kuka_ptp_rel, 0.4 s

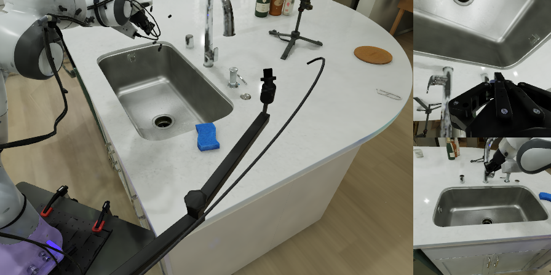R joints -25 23 29 -92 -19 148 26, 802 1 1021, 58 2 -81, 22 96 18, 0. Camera -184 -617 1522, 67 24 -70, 34 -94 0

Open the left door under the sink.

PTP_REL {A1 7.63, A2 -9.81, A3 0.67, A4 -14.85, A5 0.23, A6 -2.98, A7 14.93}
